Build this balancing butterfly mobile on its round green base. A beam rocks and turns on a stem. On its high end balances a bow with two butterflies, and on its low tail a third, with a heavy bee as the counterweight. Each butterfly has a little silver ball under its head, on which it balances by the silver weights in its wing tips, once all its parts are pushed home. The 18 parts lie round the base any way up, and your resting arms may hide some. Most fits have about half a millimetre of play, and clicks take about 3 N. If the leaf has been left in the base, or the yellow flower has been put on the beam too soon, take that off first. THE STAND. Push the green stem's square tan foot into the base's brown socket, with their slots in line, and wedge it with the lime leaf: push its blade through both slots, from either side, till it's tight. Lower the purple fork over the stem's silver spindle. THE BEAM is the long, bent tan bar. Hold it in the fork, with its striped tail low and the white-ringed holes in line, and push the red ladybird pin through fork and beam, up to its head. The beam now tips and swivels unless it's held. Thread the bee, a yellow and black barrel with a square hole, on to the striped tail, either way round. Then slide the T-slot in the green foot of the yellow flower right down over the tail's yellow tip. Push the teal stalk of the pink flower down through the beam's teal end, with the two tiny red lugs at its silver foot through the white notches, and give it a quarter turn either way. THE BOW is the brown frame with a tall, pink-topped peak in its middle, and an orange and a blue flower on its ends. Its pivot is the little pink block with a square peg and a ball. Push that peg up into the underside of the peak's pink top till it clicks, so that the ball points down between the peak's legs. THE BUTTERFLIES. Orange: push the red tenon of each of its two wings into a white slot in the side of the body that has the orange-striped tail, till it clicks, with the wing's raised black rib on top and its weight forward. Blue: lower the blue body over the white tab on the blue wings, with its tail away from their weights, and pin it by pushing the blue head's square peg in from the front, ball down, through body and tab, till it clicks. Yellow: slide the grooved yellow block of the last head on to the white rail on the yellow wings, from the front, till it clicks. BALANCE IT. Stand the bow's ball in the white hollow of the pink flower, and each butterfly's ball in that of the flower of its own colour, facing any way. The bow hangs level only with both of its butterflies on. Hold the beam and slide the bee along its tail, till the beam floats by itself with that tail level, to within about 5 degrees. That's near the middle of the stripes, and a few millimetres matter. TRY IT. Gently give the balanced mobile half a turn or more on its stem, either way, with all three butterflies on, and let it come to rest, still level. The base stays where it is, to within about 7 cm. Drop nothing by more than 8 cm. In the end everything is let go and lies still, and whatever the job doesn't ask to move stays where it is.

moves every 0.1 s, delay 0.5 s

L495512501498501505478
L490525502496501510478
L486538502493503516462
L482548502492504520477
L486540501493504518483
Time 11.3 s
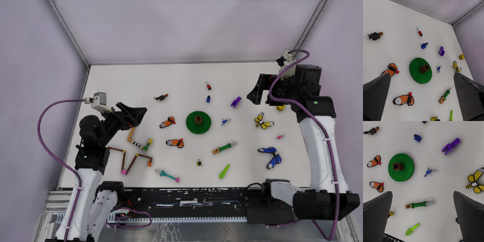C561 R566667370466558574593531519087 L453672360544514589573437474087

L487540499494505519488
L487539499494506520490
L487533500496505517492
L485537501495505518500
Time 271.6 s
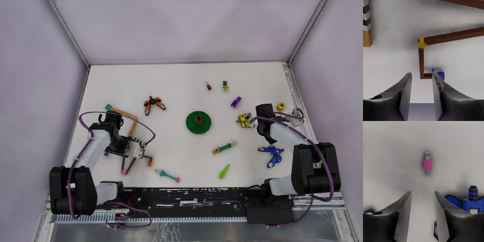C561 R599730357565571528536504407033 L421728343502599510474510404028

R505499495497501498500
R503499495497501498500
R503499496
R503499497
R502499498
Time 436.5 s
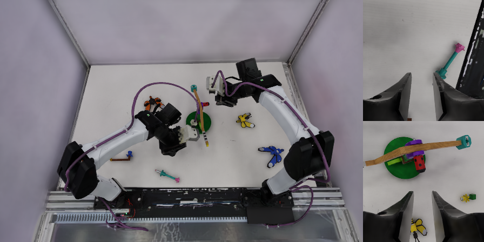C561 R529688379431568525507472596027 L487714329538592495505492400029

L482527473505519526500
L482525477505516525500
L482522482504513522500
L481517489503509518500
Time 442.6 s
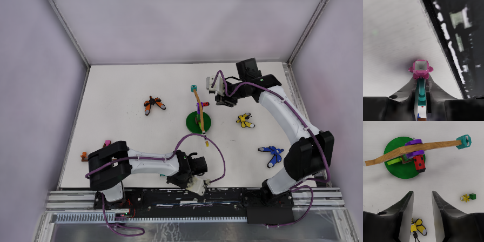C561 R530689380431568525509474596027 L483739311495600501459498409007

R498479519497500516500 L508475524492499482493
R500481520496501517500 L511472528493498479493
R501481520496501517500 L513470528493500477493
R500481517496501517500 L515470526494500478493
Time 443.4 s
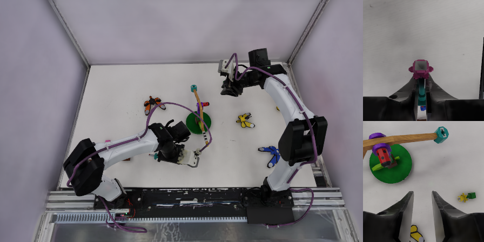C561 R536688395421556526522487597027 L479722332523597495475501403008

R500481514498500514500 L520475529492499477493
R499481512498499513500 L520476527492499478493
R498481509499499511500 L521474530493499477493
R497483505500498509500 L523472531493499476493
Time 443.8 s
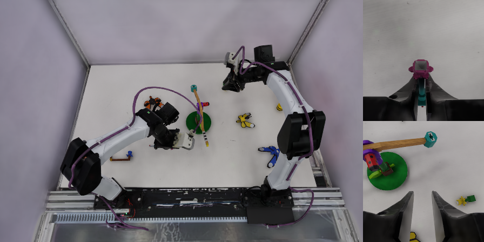C561 R538687401417548527527494596027 L480714343539592494481502402008

R496485501500498507500 L523473530493499477493
R496485500501498506500 L524472532493498476493
R497486500501498505500 L525472532493498476493
R497487500501498505500 L525471530493498476493
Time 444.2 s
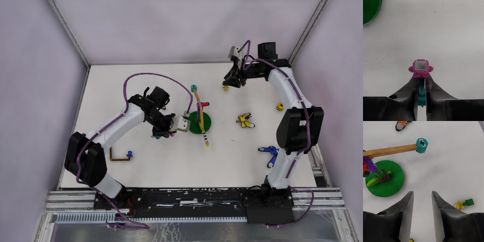C561 R539686405414543527530498596027 L481710352551585493486500401008

R498488500501498504500 L526471533493498476493
R499492500500499503500 L527470533493497475493
R499497500 L527470532492497475493
L527469534492496475493
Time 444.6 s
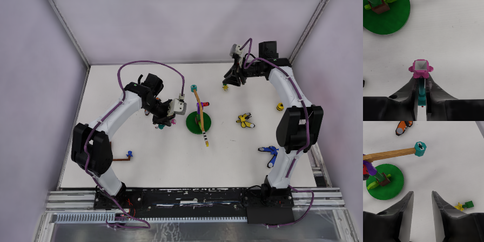C561 R539684405413540527529500596027 L485704365567574492492497400008

R500503500 L528468537493496475493
R500503500 L529467538494496475493
L530467538494496474493
L530466539494496474493
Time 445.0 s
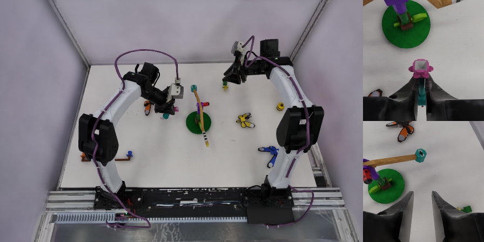C561 R538681405411537526528500596027 L489699377578562492496493400008

L529466539494497475493
L529464541495497475493
L528464541495497475493
L523468529496499479493
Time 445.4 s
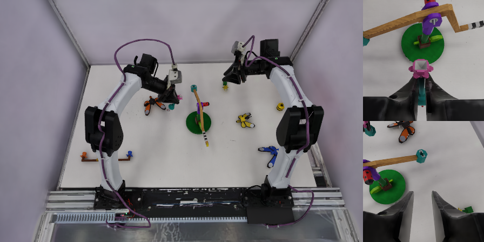C561 R538682405411537526528501596027 L495695389588548496502488401008

L522467528497500480493
L522466529499500480493
L525464533499500480493
L526467534499500480493
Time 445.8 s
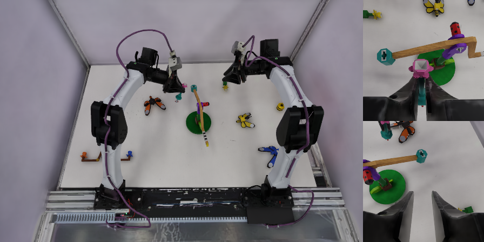C561 R538682405411537526528501596027 L501691401595532500507481402008

L520470523500501484493
L520472519501502485493
L520473514501502486493
L520474515503502487493
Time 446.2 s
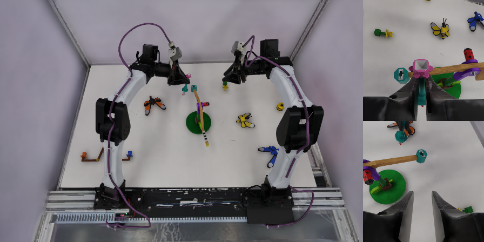C561 R538682405411537526528501596027 L505688409598521504509477403008

L518480512502502489493
L514487505502503492493
L511490498503503494493
L510493494504503496493
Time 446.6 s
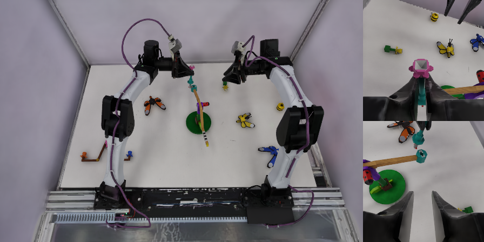C561 R538681405411537526528500596027 L510684419599508508510472405008

L509496492504503497493
L509502491503503498493
L509504490502503498493
L509501490503503498493
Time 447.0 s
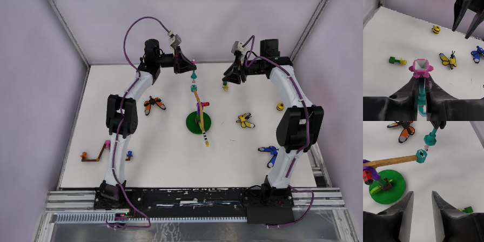C561 R538682405411537526528500596027 L511684423600503509510470405008

L509497491503503498493
L509493492503503498493
L508491492504503498493
L508491492503503498493
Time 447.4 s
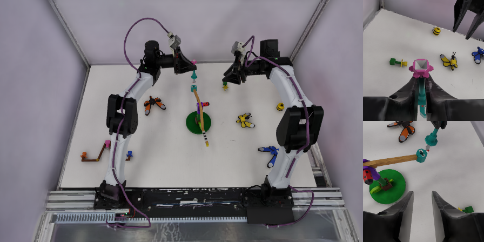C561 R538682405411537526528501596027 L511686423600502509509471405008

L508491492503503498493
L508491492503503498493
L508492493503503498493
L505493494502502499493
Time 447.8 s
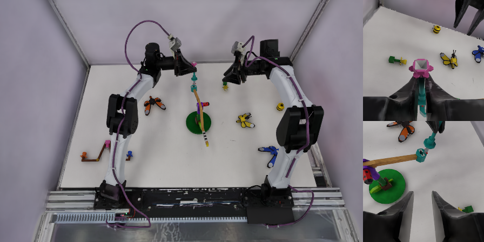C561 R538682405411537526529501596027 L512687422600502509509471405008

L502494496
L498496498
L498496499
L498495500
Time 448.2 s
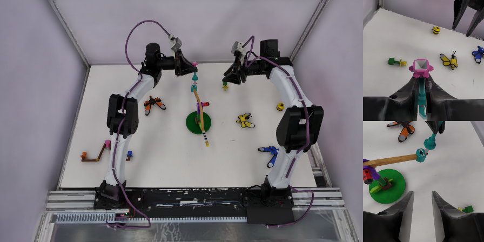C561 R538682405411537526529501596027 L513686421600501508508472404008

L498494500
L498494500
L498494500
L499494500
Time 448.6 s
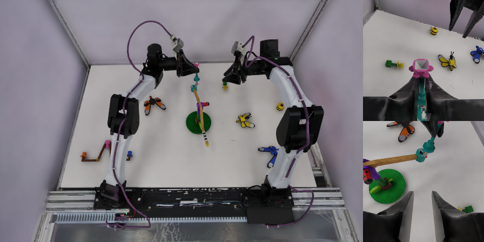C561 R538682405411537526529501596027 L514687420600500506506472404008

L499495500
L500496499
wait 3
L500502501
hold
